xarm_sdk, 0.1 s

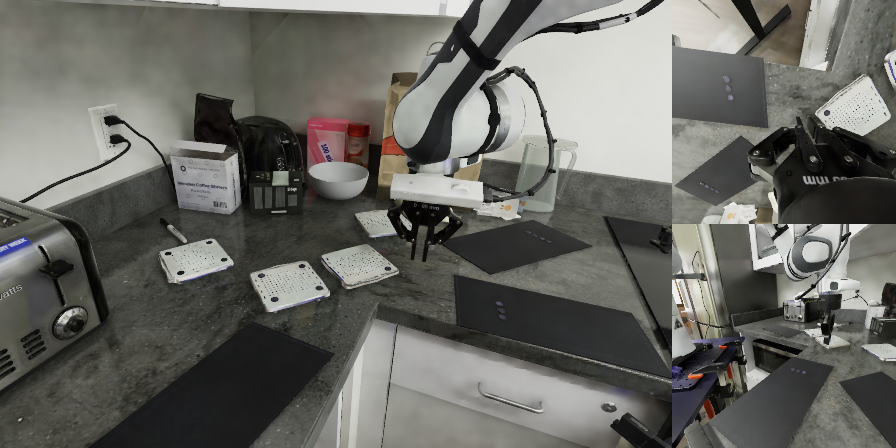R 588 -7 63, 0 0 -100, 53 85 0, 17. Camera 42 357 447, 84 -30 -46, -33 -95 3
arm.set_servo_cartesian([587.8, -6.7, 63.5, -179.9, 0.3, 147.9])
arm.set_gripper_position(165)

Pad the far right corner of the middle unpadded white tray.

arm.set_servo_cartesian([550.8, -35.0, 75.5, -180.3, 0.1, 147.9])
arm.set_gripper_position(271)
